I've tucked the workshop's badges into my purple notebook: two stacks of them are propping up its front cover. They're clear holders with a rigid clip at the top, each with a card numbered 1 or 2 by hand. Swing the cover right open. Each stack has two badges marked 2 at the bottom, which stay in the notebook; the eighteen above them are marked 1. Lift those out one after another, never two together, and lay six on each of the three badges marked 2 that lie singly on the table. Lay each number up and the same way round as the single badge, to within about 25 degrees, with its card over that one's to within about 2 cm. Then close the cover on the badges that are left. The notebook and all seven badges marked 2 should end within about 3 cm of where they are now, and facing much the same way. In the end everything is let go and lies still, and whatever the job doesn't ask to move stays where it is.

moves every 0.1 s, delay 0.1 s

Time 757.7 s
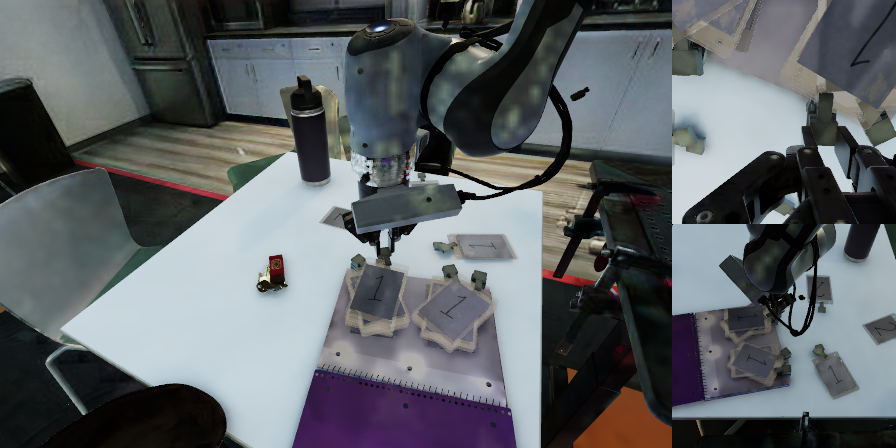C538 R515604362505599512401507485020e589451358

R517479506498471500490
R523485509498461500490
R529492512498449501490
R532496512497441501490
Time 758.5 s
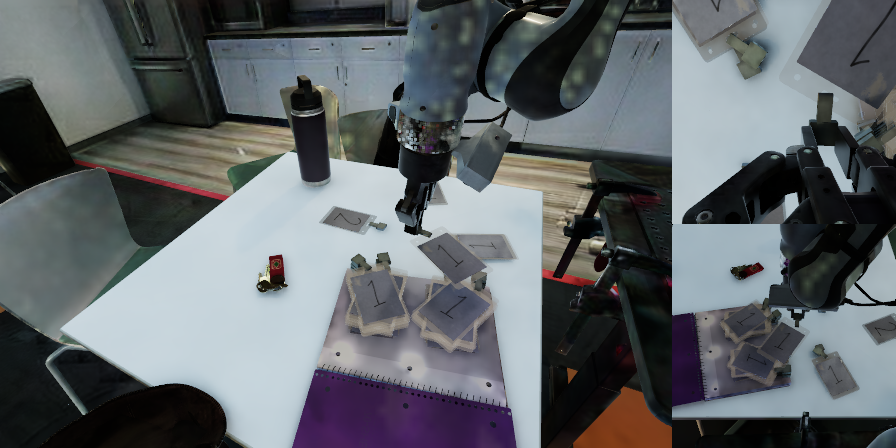C538 R531598369498599510454508411020e601443367

R530504510496437502490
R529511509496441502490
R524521507497453502490
R518530504496462503490
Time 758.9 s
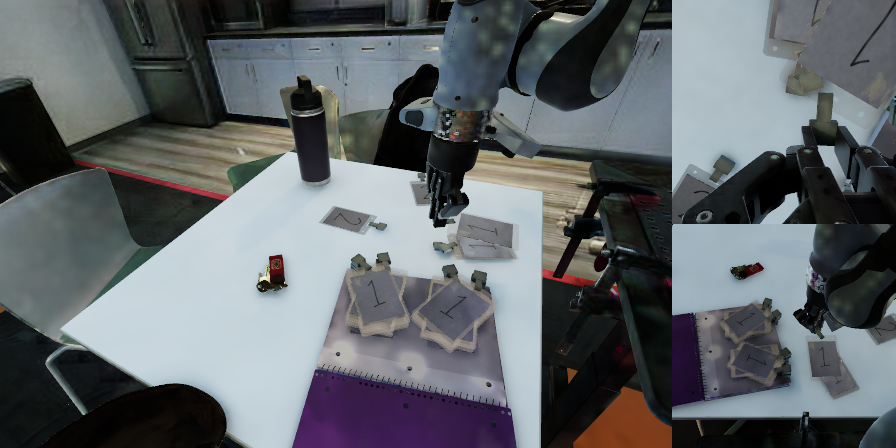C538 R544600375497600505522506403020e608443376

R509535500496476504490
R503537498496486504490
R495533498496492504490
R489529497497496504490
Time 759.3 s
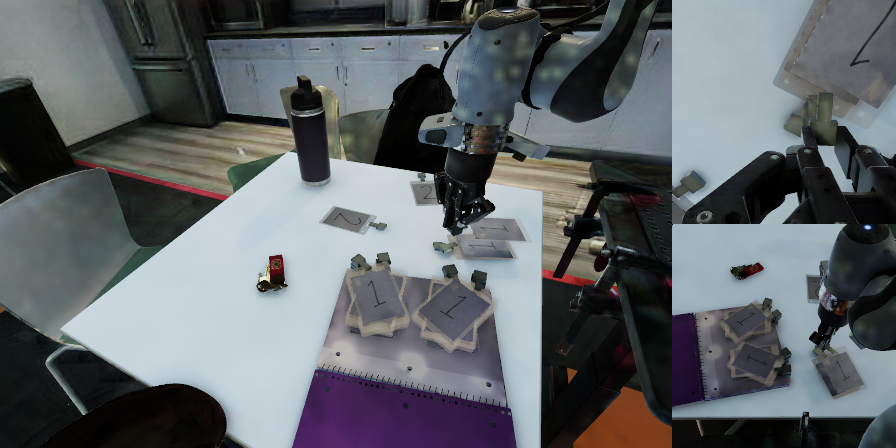C538 R551609377496600503541504409020e607448381

R485522497498498504490
R484517497498500504490
R485512496498501504490
R486508497498501504490
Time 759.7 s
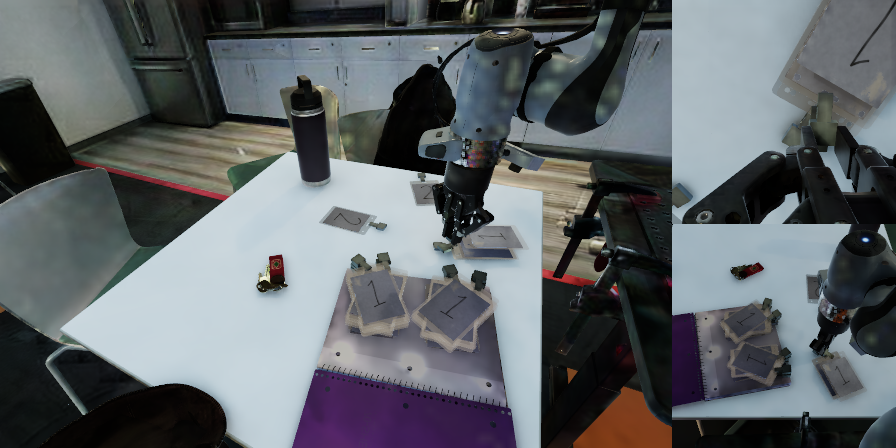C538 R550613376497600503543504410020e604451382

R488507497498501504490
R489506497498502504490
R489506497497502504490
R489506496497502504490
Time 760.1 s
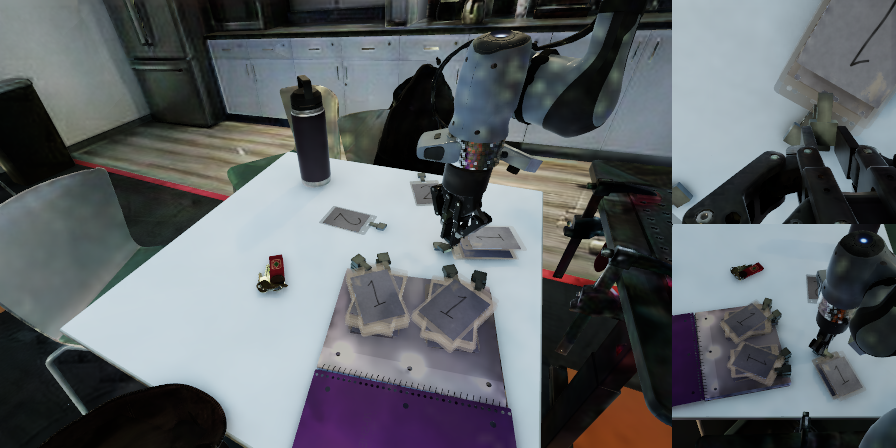C538 R550614377496600503543504410020e604452382

R491505497498501503490
R494505498
R497503499
R498501500
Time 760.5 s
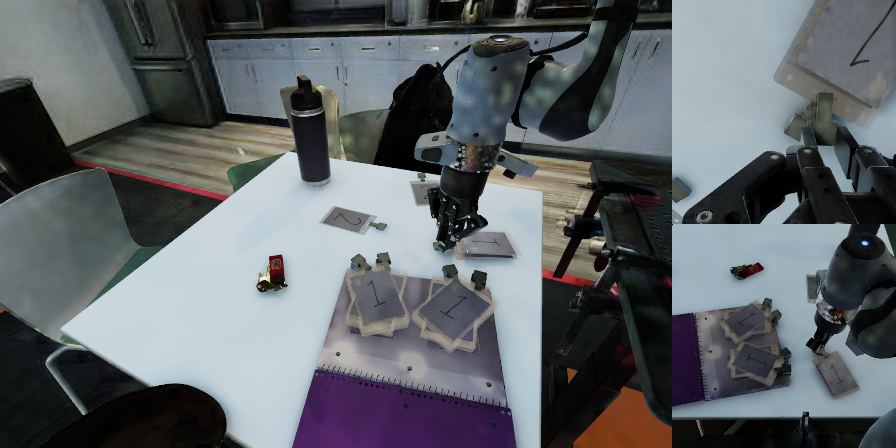C538 R547615376493600501542504409020e603454383

hold
R500498500
R501498500
R501498500
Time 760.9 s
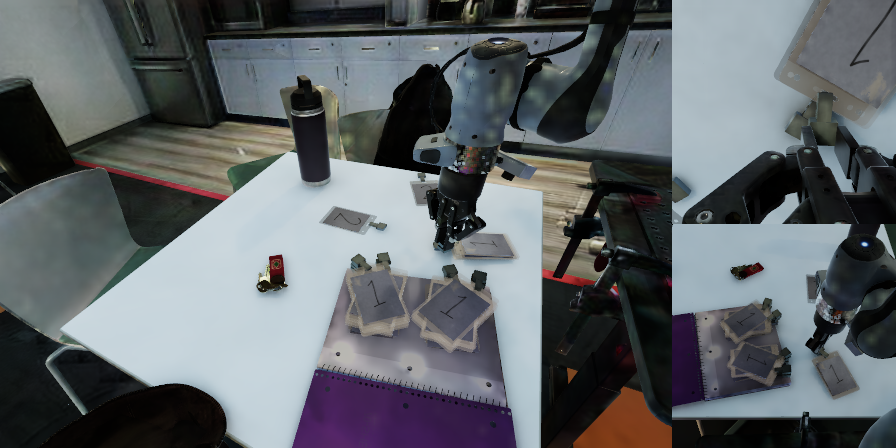C538 R547615376493600501542504409020e602455383

R501498500
R501498501
R501498501
R501498501
R501498501
R501498501
R501498501
R501498501
R502498500
R502498500
R502499499
R502499499
R502500499
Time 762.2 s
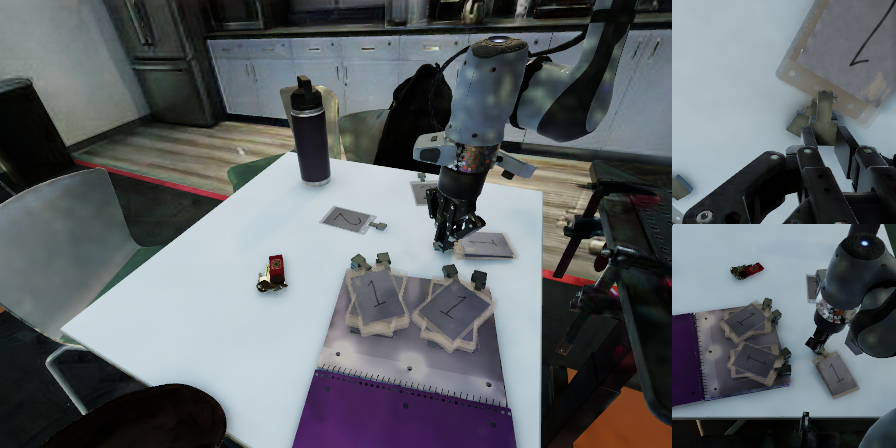C538 R547615376493600501542504409020e602454383

hold
hold
hold
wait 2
R500499500500500500516
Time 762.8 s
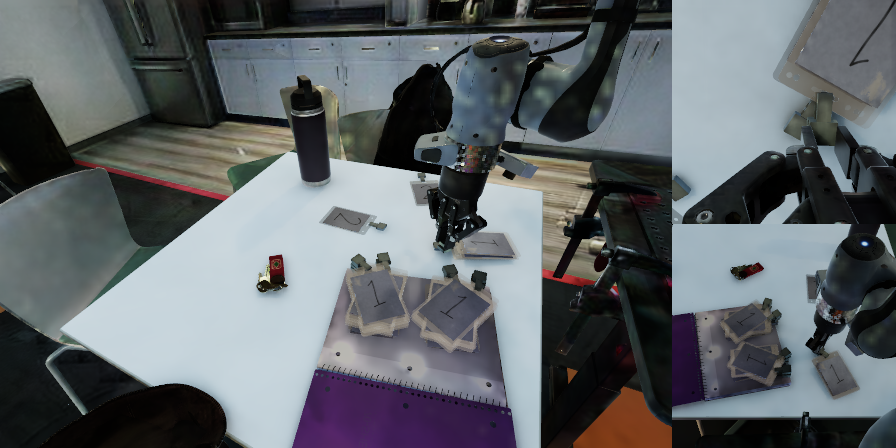C538 R547615375493600501542504409020e603454383

R500499500500500500516
R500498500500500500516
R500497500500500500507
R500492500
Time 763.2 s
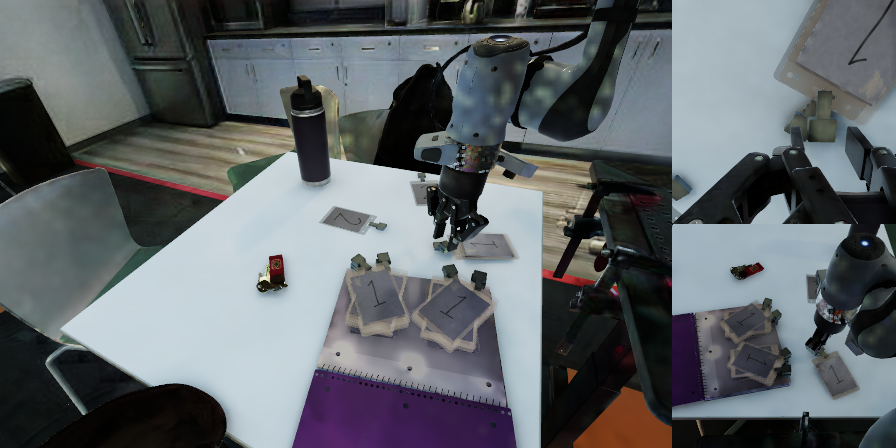C538 R547615376493600501542504409036e603454383

R500487500
R492478497500509500500
R485470495500517500500
R470465490501533499500
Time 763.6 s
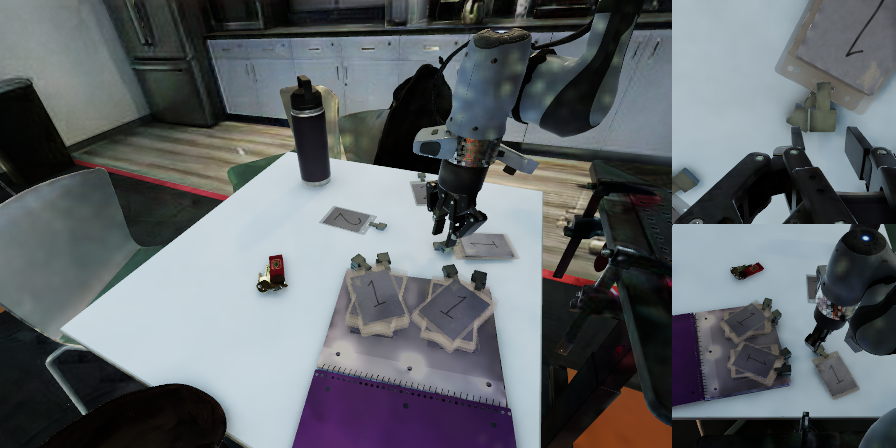C538 R545610375492600501536504407036e604450380

R458462486502546499500
R446470481503556498500
R437479479504561497500
R431490478503563497500
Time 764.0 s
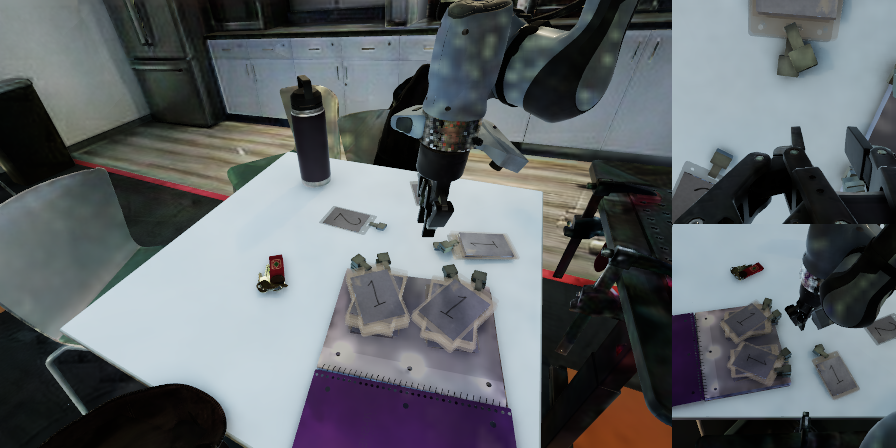C538 R531600371495600507484506401036e602446372

R428499478502563497500
R432509481501553498500
R437519485500542498500
R451530491499527498500
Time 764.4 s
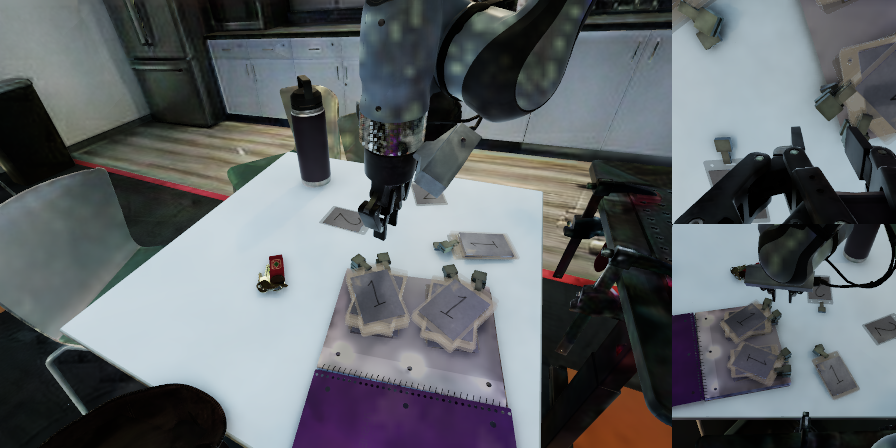C538 R514595363501599512438510422036e595447363

R464537496498516498500
R478538500497508498500
R488536502497505497500
R493531502498503497500
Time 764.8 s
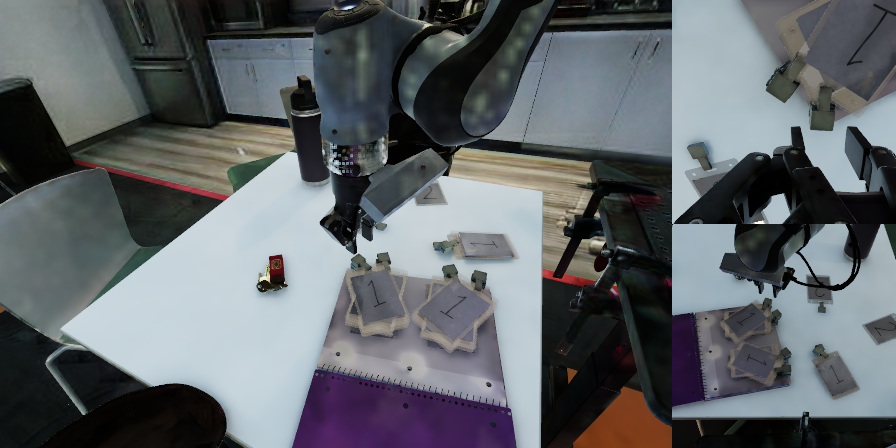C538 R504602361503599512426510433036e587455362

R495526501498503498500
R496522500499502498500
R496519499
R496516499
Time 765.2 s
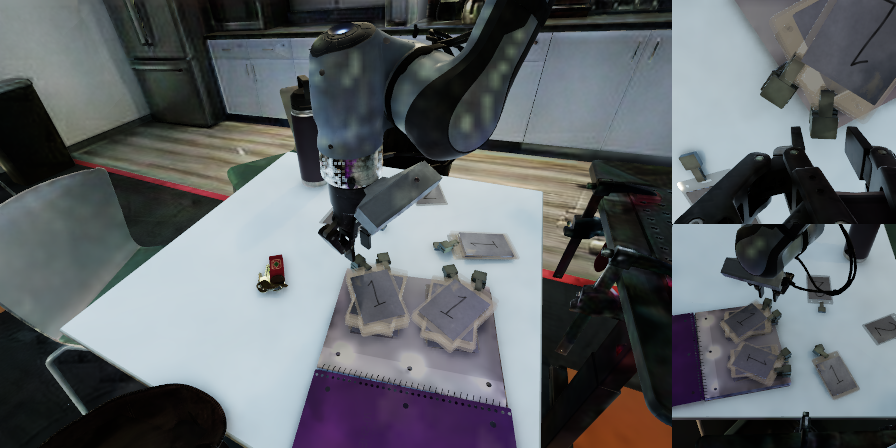C538 R504605361504599511425510434036e585458362

R497514499
R497513500
R498513501
R498512501
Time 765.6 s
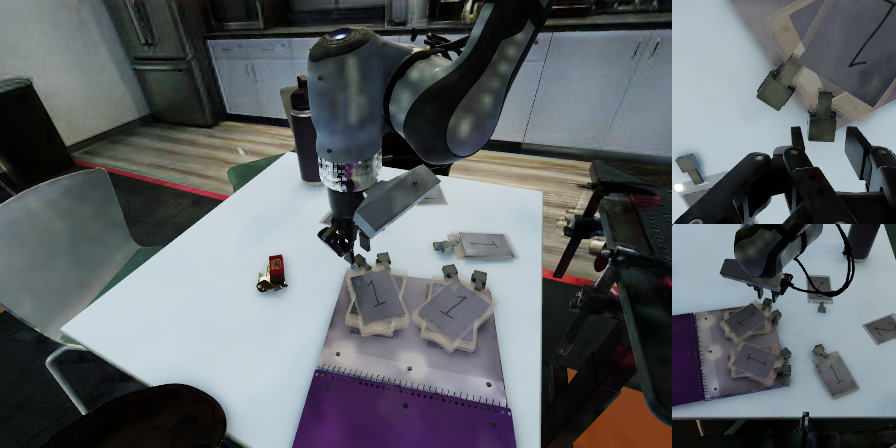C538 R503607361504599511425510434036e584460362

R499509500
R499504499
hold
R500497499
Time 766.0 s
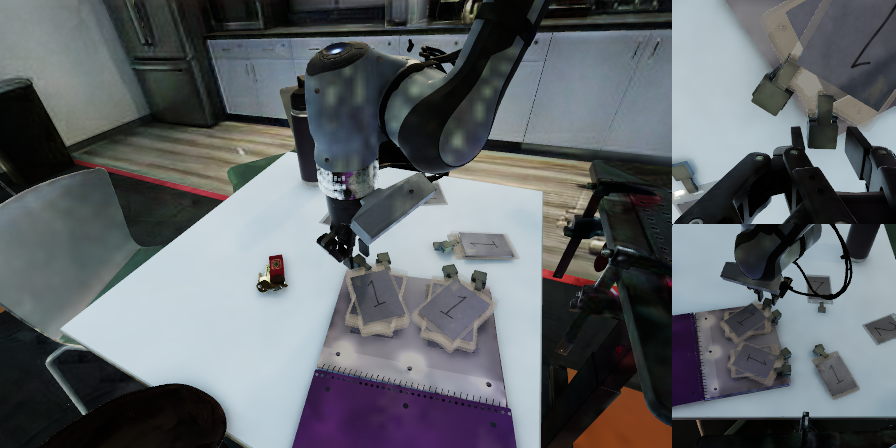C538 R503610361505599511425510435036e583462363

R501497499
R501497500
R502498500
R502498500
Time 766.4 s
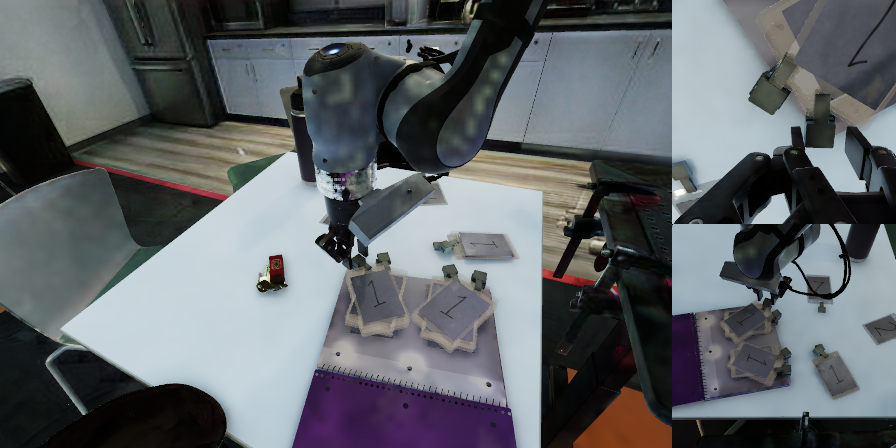C538 R502609361505599511425511435036e583462363

R502498500
R502498500
R502498500
R502498500
R502498500
R502498500
R502498500
R502498500
R502499500
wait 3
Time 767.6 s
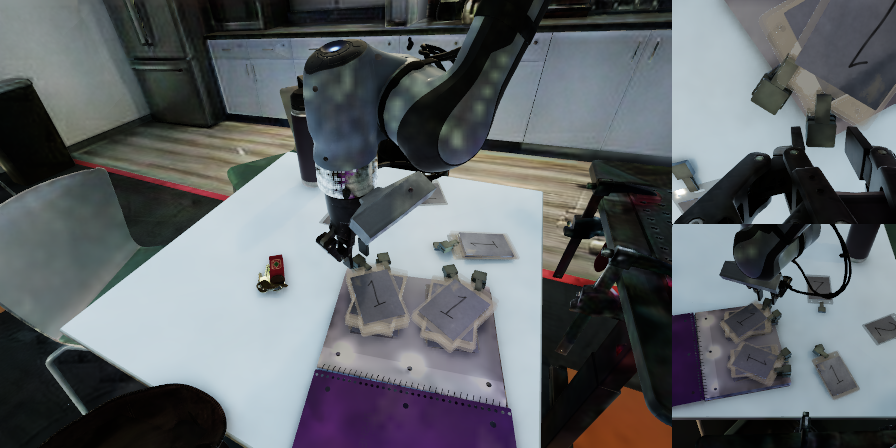C538 R503609361505599511425511435036e583462363

hold
hold
R500500500499501501464
R500500500500502501464
R499500500500501501468
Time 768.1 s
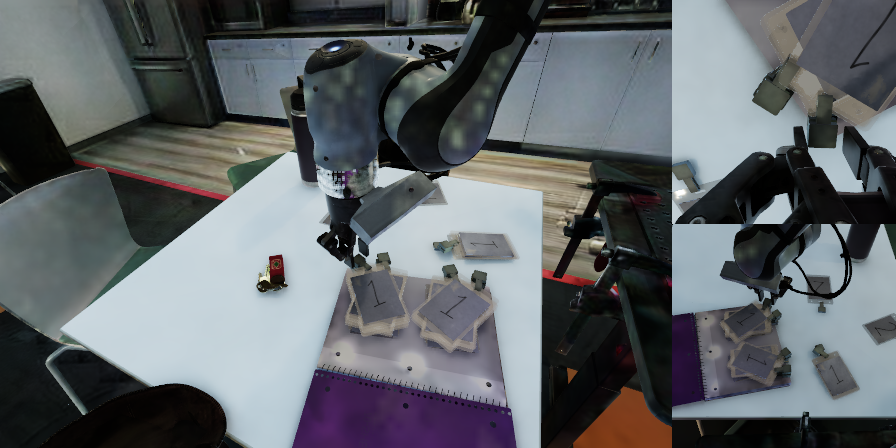C538 R503609361505599510425511435022e583462363

R499500499500499501478
R499500499500499501480
R498500499500499501480
R498497499500499501480
R498493500
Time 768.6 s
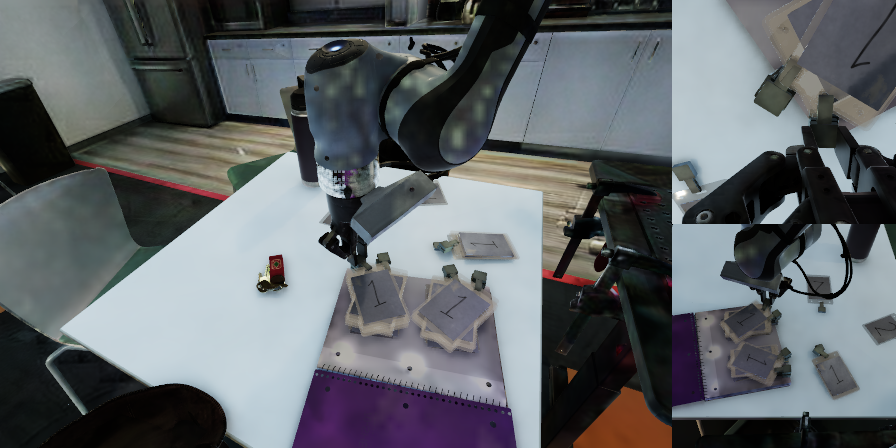C538 R503609361505599510425511435021e583461363

R500486500
R501480500500498500490
R510474502499489500490
R520470505499480500490
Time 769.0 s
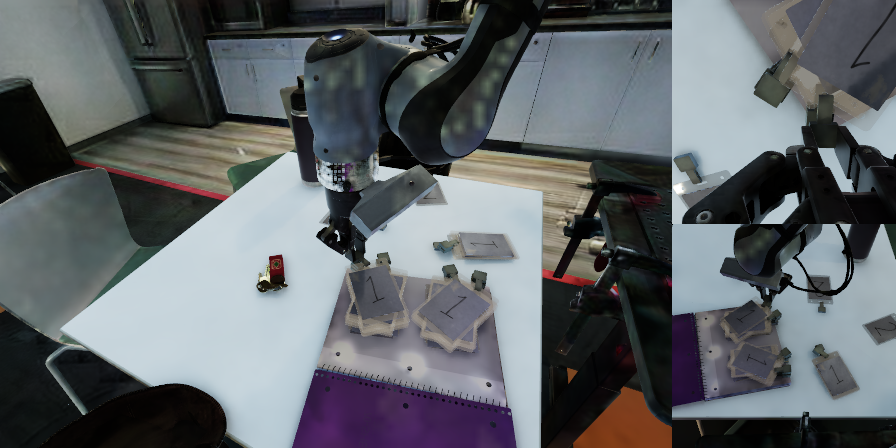C538 R503605361503599511427510433021e586458363

R538474510499465501490
R550479515499454502490
R562487518499445503490
R568493518499441503490
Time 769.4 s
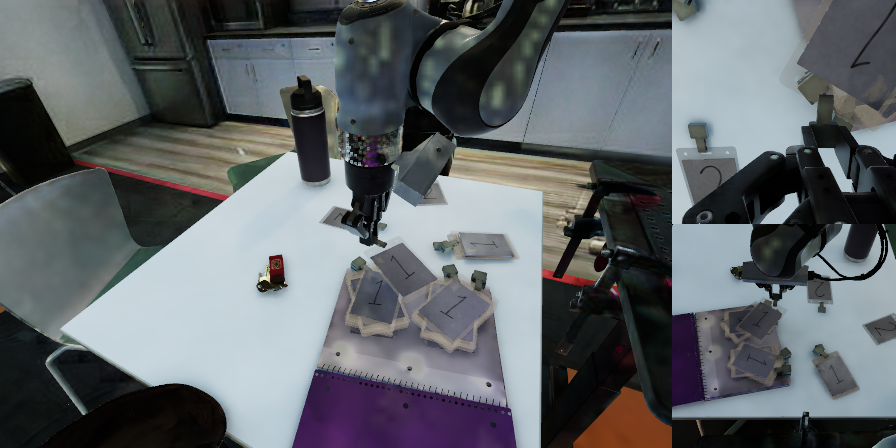C538 R513599365498600510459508409021e594450367

R570500517499439503490
R569506515498439502490
R563515513498448502490
R556523512498457502490
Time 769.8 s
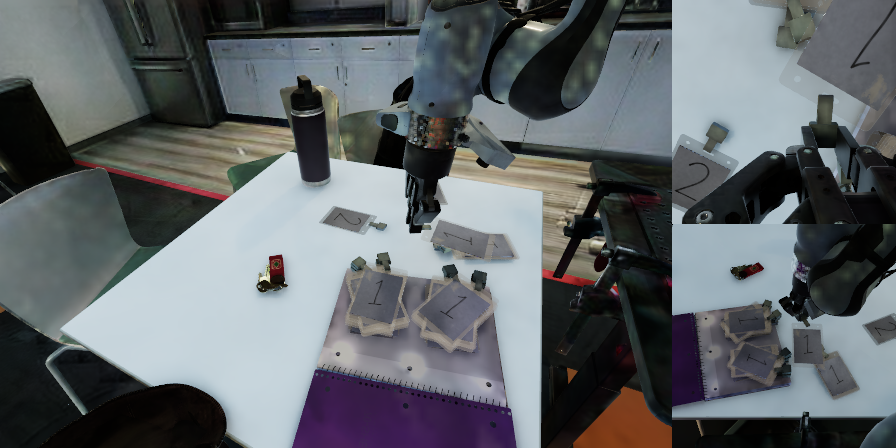C538 R535601372493600504517506402021e604446375

R541527508499471502490
R528530505499482502490
R511528501499490502490
R499526498499495502490
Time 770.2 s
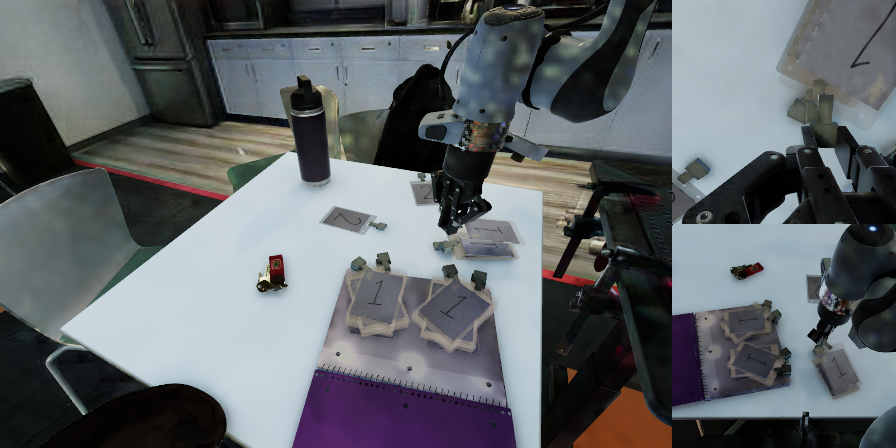C538 R548607376491600502539505408021e607447380

R491521498
R487517499
R487513500
R488510501
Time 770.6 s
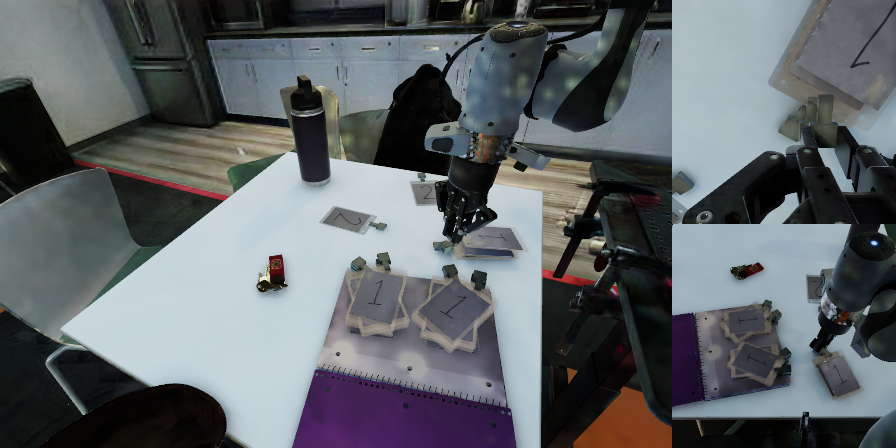C538 R550611375491600501542505409021e604450381

R490508502
R491508502
R491507501
R491507501
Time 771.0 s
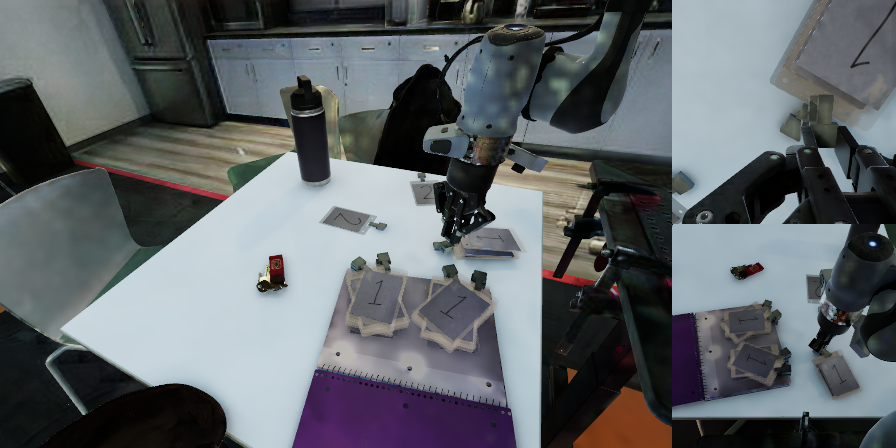C538 R549612376491600501542505409021e603451381

R492507500
R494506500
R497504500
hold
